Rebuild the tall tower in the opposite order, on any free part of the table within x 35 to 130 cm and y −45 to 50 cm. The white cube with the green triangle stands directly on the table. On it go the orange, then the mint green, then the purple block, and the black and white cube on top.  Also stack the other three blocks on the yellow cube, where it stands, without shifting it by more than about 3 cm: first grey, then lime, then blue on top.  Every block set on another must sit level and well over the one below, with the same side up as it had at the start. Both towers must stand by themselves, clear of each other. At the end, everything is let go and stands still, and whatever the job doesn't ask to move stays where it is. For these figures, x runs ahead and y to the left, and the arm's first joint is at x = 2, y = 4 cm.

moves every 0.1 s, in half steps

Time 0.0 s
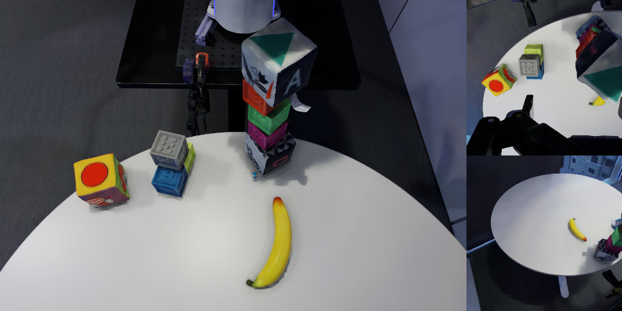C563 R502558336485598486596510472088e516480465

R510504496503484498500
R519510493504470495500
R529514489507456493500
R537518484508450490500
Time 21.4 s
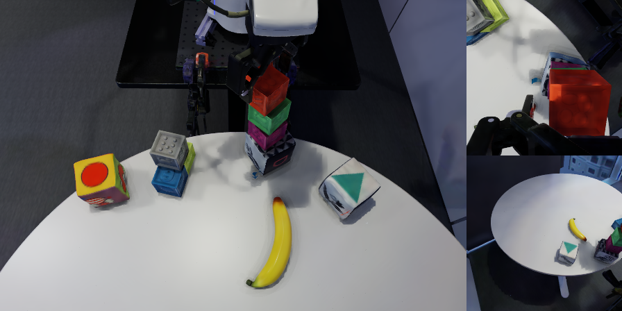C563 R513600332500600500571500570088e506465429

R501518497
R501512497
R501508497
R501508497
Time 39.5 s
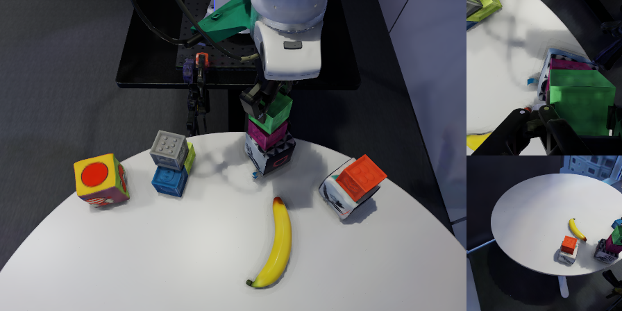C563 R517612329500600500570500572048e509465411

R577442454500508500490
R593456449502510499490
R598468446502510499490
R597480444504512500490
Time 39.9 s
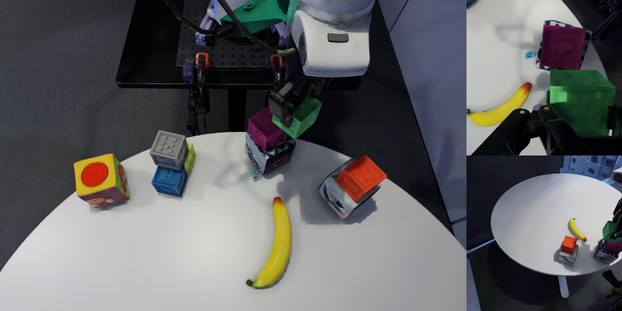C563 R528606322499600497573502568048e511465412

R598490441506512499490
R597498439508512497490
R597500437506512499490
R596504435507512500490
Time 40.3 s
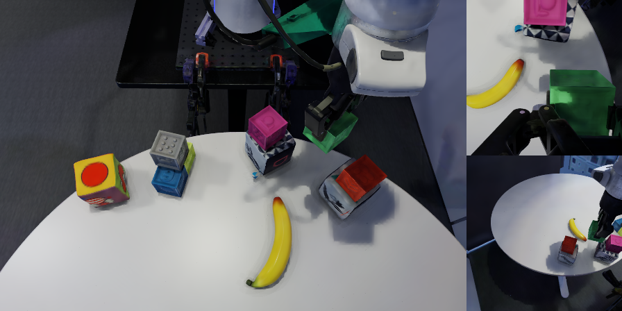C563 R541605315501600497577501563048e514466404

R594506436507512500490
R589506439507510503490
R563504453507506503490
R553510460505504504490
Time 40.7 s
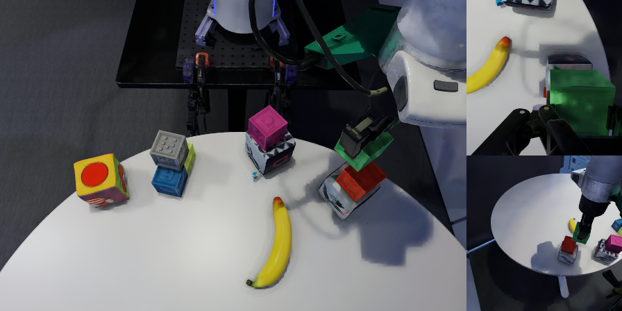C563 R553606308502600498581499559048e516468395

R543514463505504504490
R541514467503504505490
R533510474
R523514481
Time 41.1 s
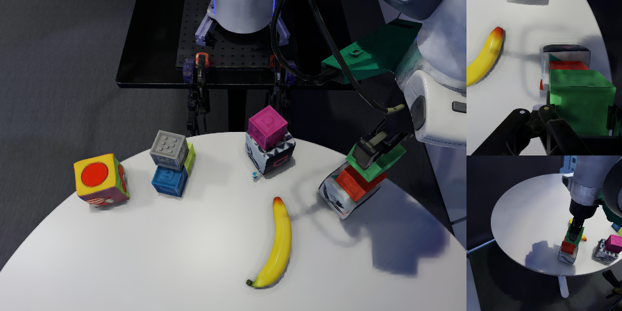C563 R557609304502600499583499556048e518470390

R515516486
R509518487
R507516489
R509514487
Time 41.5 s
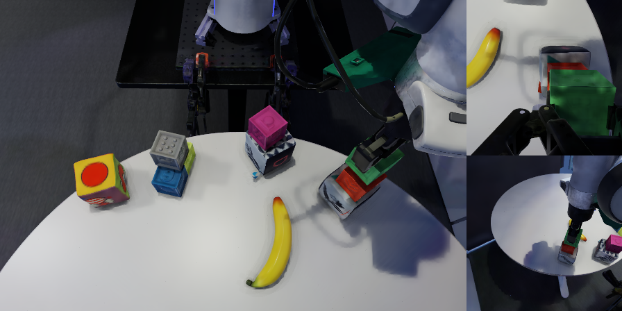C563 R558612305501600501583499556048e519471387

R508514486
R508512486
R508510486
R508510486
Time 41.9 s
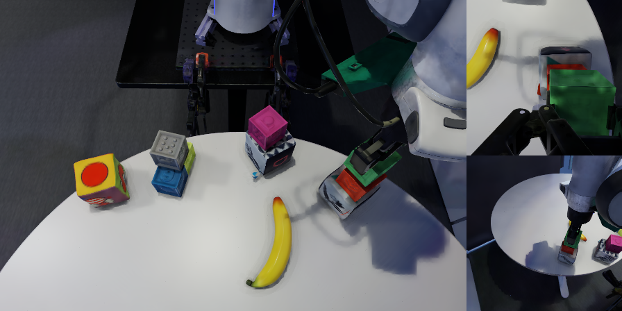C563 R558614305501600501583499556048e519472385

R507506484
R507502484
R507500484
R507498484
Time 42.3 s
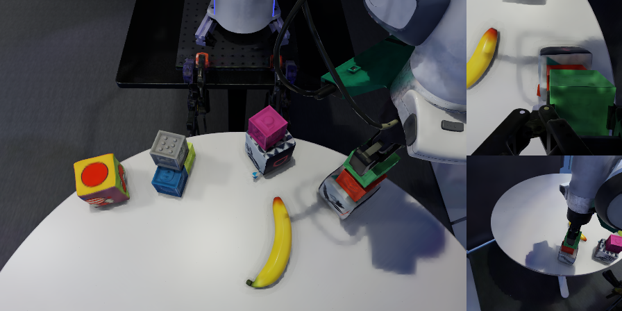C563 R558615304501600501583499556048e519473384

R507498484
R506498487
R505500492
hold
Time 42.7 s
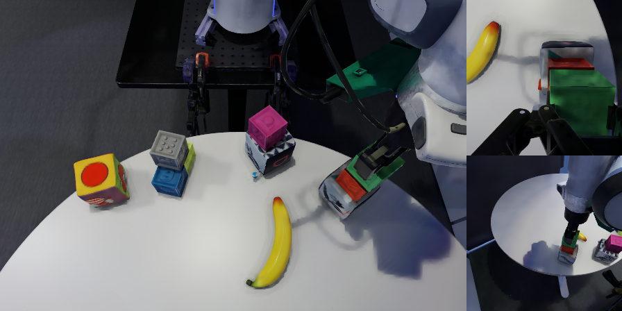C563 R559615303500600499582500557048e519473384

hold
R495500503
R495498503
R498498504
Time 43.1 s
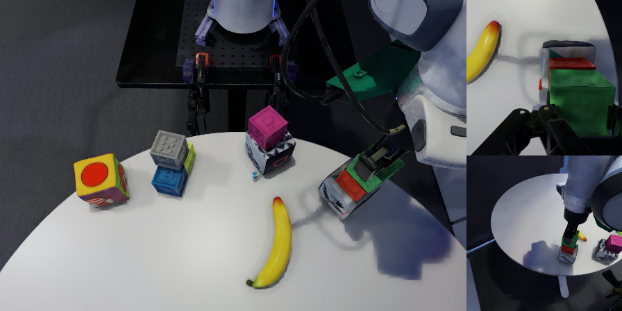C563 R559615302500600500582500557048e520473383

R498498504
R498496504
R499496503
R498496501
R498496501
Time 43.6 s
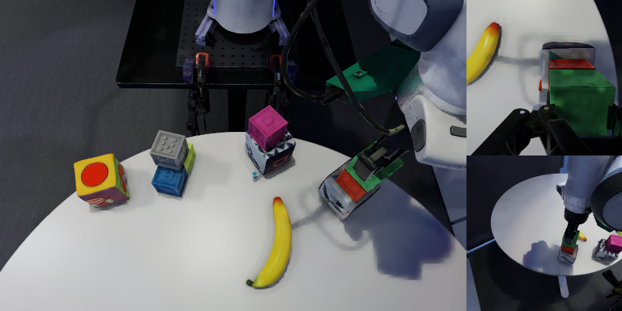C563 R559615303500600500582500557048e520473383

hold
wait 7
R498496501500500500540
R498498501500500500540
R498498501500500500540
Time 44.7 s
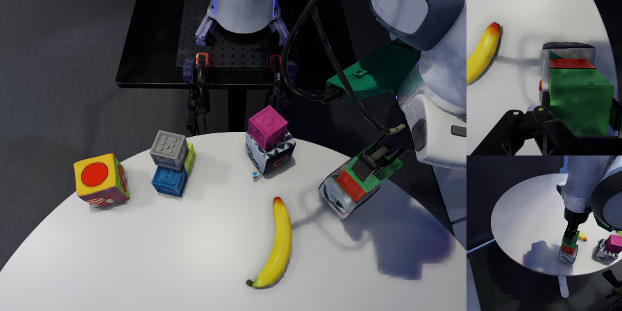C563 R559615302500600500582500557064e520473383

R499500503500500500531
R499500503500500500517
hold
hold
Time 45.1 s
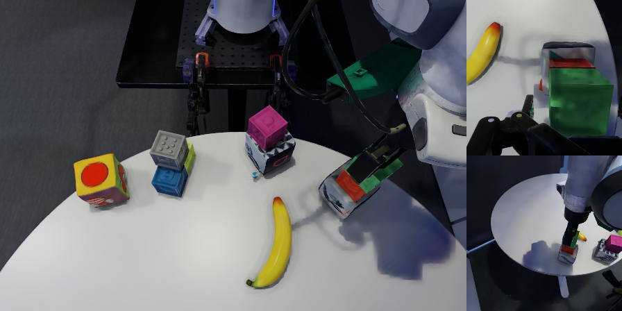C563 R559614303499600500582500557088e519473384

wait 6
R501470502
R500438500
R478414514499498498500
R459400528
R438428544
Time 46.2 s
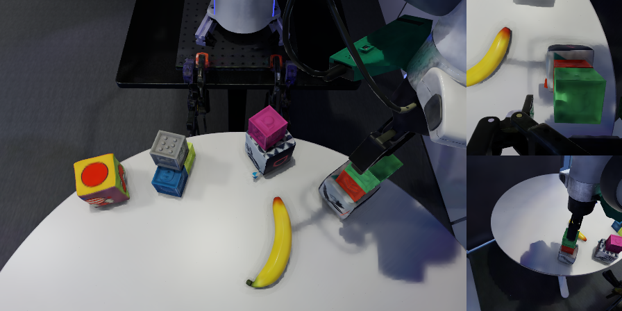C563 R555604304498600499582502557088e518470392

R423462558501496494500
R421492562501496494500
R421512562503496493500
R426522556500496493500
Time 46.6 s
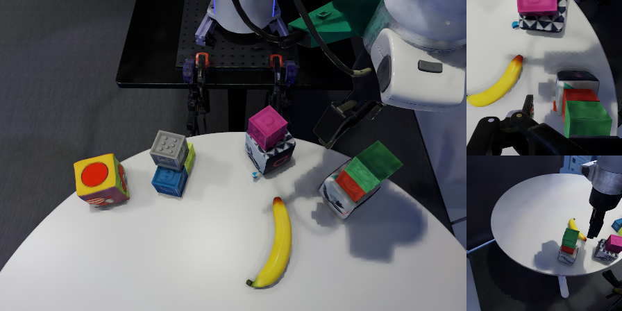C563 R542602313496600501581502559088e514466402

R433522547497496492500
R433526544496496490500
R432528542495496492500
R433528540495496492500
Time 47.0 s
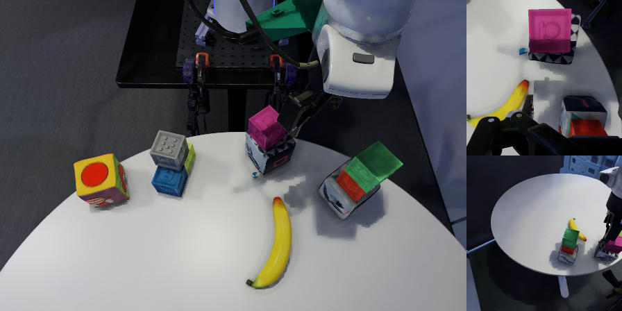C563 R531607321497600502580501560088e512465407

R438528537496498493500
R446526531496498493500
R457522522494498494500
R465518515494498494500
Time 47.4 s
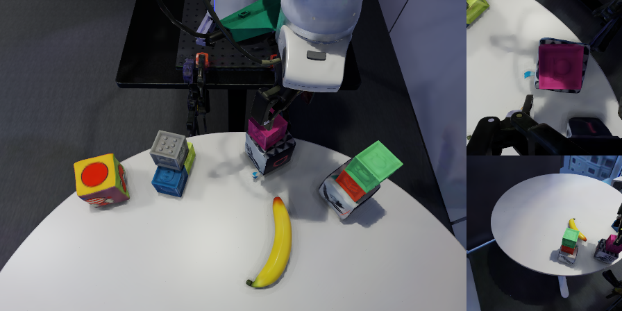C563 R523612327497600503579500561088e511465408

R474512507494498494500
R479510501494498494500
R485508498494498494500
R486510497494498494500
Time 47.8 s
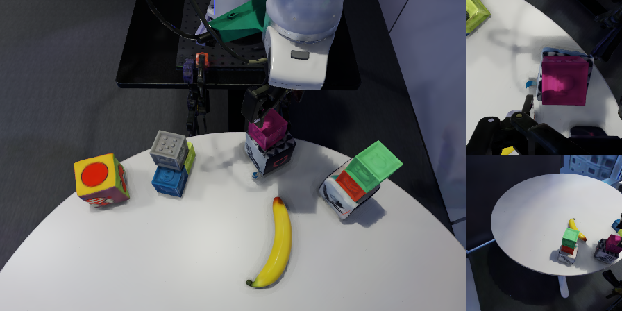C563 R520615329498600503579500561088e510465408

R487510494494498494500
R487512494494500494500
R487514494495500496500
R490514492495500496500
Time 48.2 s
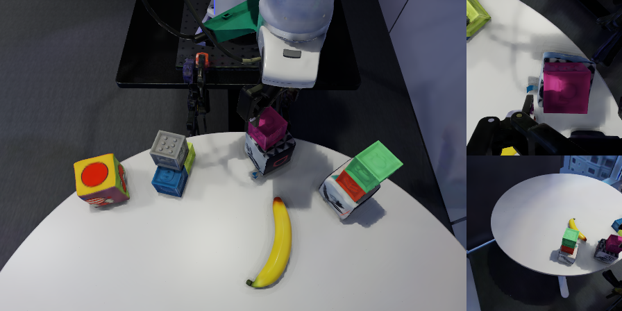C563 R518616331498600502579500561088e510465408

R493510488495500496500
R494508487495498496500
R495506484
R495506484
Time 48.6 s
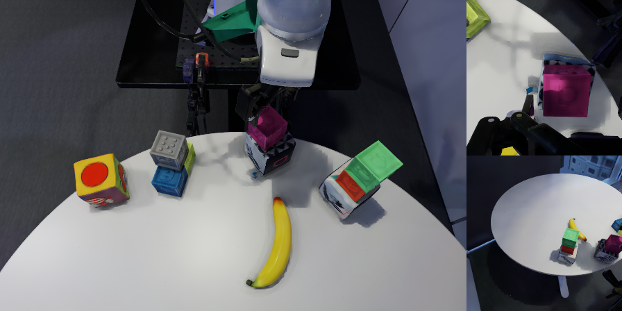C563 R518616331498600501579501562088e510465408

R497506483
R496506486
R499508491
R501508494
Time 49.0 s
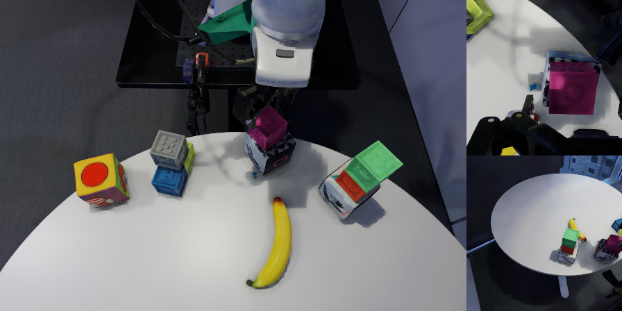C563 R517617330500600499578501562088e510465407

R502506496
R505502497
R504498495
R504496495
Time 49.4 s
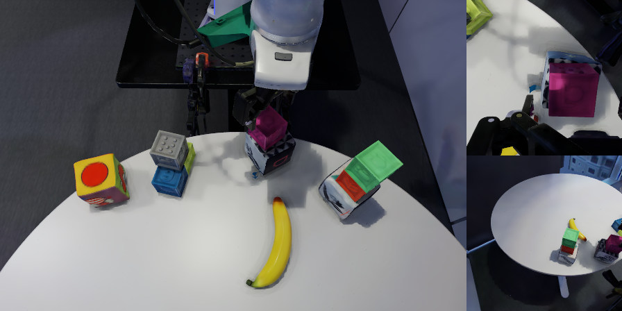C563 R517618330500600500579500562088e510465406

R504496495
R503498498
hold
hold
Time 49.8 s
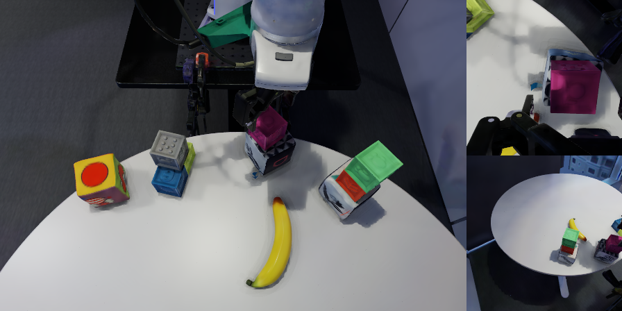C563 R517617329500600499579500562088e510465406

hold
hold
hold
hold
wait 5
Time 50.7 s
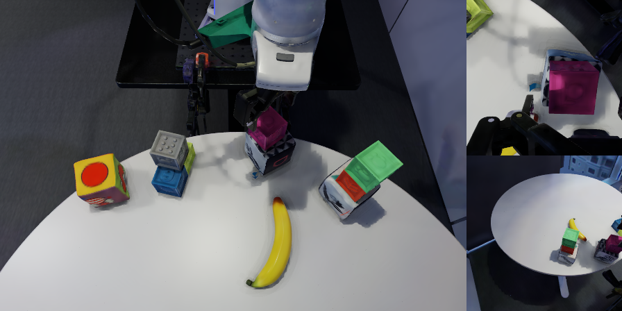C563 R517617329500600500578500562088e510465405

R500518500
R500532500
R500542500
R500546496
R499542494
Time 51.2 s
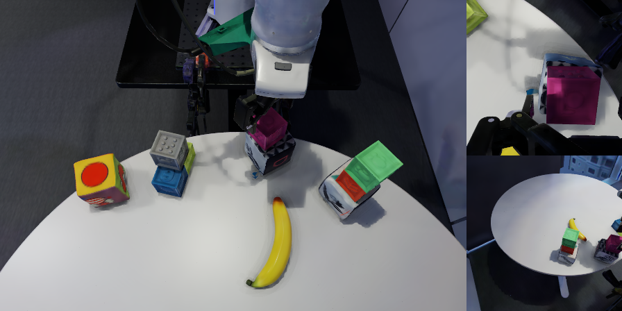C563 R517622330500600501578499562088e510466401

R497536492
R497530492
R497524492496502500500
R497522492
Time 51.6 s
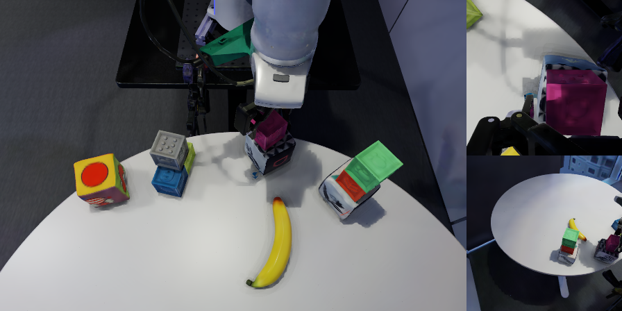C563 R517626330500600502578499562088e510468395

R496522493
R496516493
R496510493
R496506493
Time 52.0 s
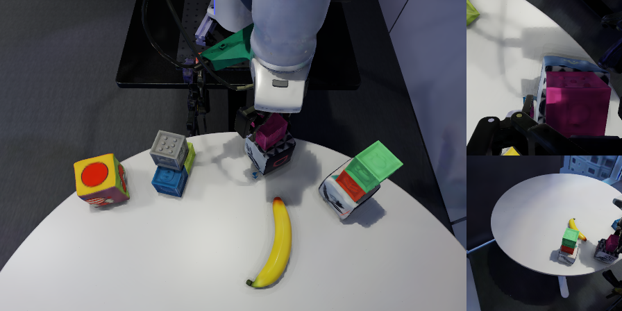C563 R518629330501600502578498562088e510469392

R496502493
R496500493
R494500494
R493502497
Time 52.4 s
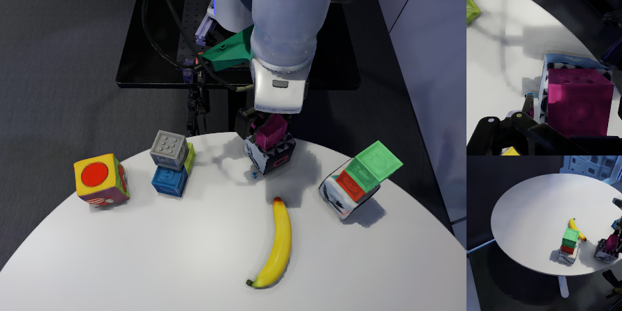C563 R518628329501600501579499561088e510469392

R494502501
R493502504
R493502504
R493500504
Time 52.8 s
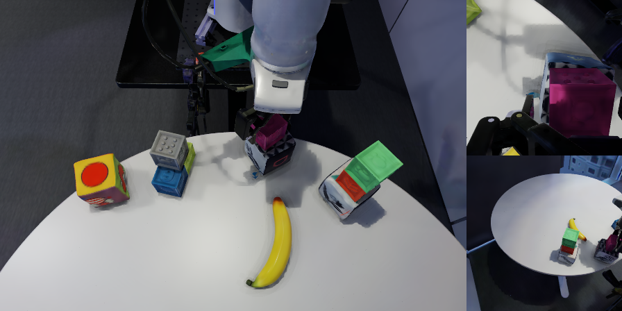C563 R517629329500600500579500561088e510469391

R495500503
R497498502
hold
hold
hold
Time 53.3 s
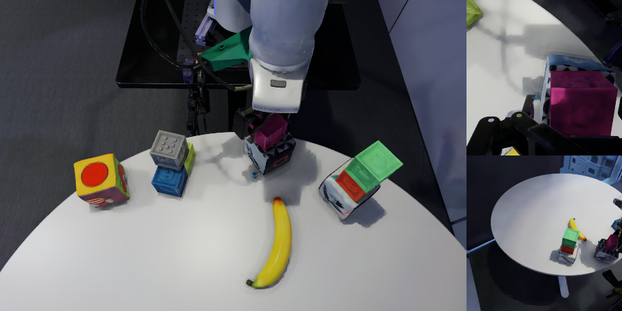C563 R517629329500600500579500561088e510469391

R500498500500500500460
R500498500500500500460
R500498500500500500460
R500498500500500500460
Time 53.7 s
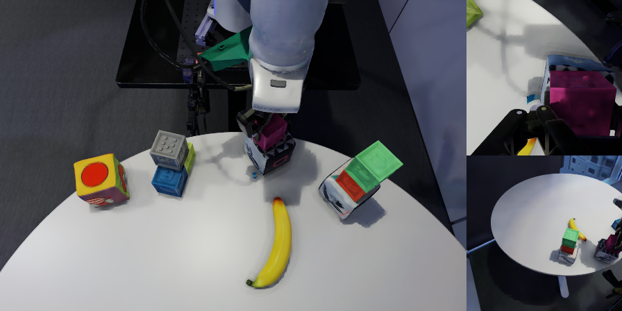C563 R517629329500600500579500561051e510469391

R500498500500500500460
R501498502500500500460
R501498502500500500460
R501498502500500500460
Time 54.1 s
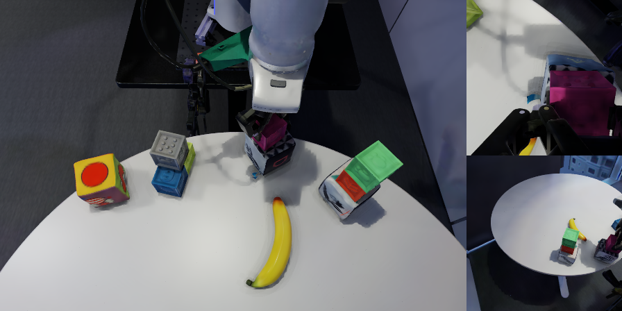C563 R517629329500600500579500561049e510469392

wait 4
R501466502
R503432501
R525400487
R549374472500502500490
R580368455
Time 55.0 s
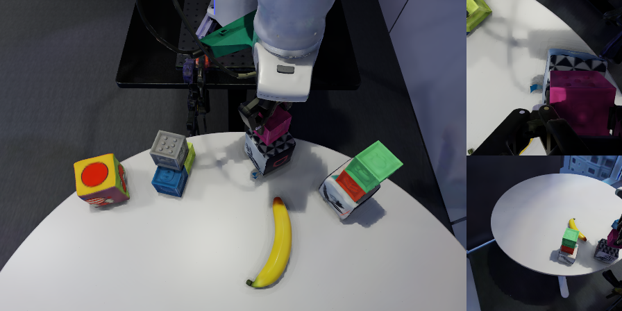C563 R518618327499600500579501561049e510466402

R603374445499504498490
R619390437
R627406435504506495490
R619426437506506494490
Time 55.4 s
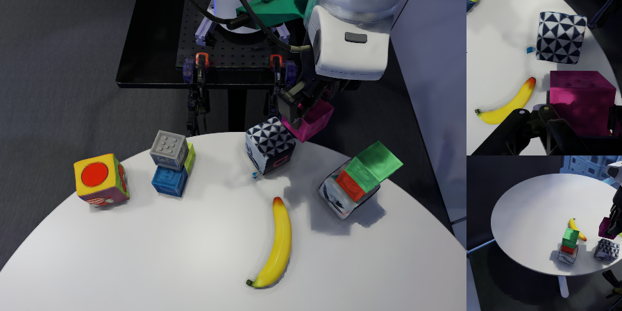C563 R532602319497600497580504560049e512465412

R611442440506506494490
R606454443507504493490
R607470445507504493490
R610480443509504492490
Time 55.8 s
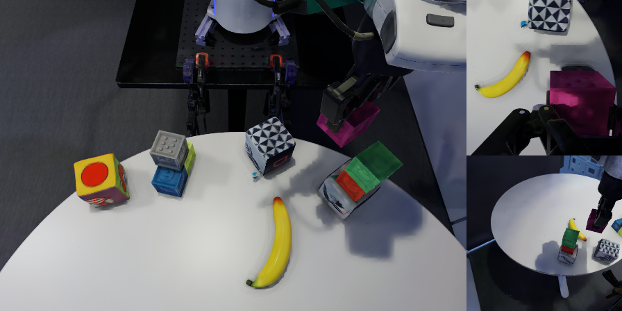C563 R543592311497600496581505558049e513465411

R609490444509502492490
R587500457510502494490
R574520463510502494490
R564536470510502496490
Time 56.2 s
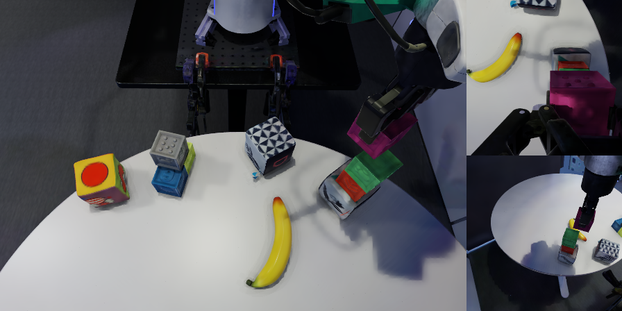C563 R552591306499600497582503557049e515466404

R558542473508500497490
R550536478508500497490
R541536479
R533534482
